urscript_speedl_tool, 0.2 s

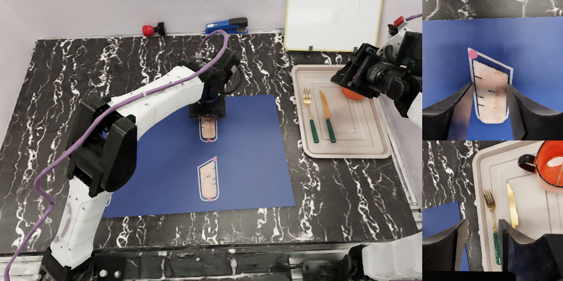R 334 551 444, -12 59 80, 92 37 -14, 40. L -17 676 418, -2 91 41, 100 1 4, 39. Camera 702, -1 90 44, 100 1 0

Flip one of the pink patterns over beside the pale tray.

speedl(in_tool([-0.086, -0.089, -0.022, 0.37, -0.22, 0.25]), a=5) # right
rq_move(129) # right
speedl(in_tool([0.019, -0.003, -0.072, -0.20, 0.00, -0.08]), a=5) # left
rq_move(158) # left
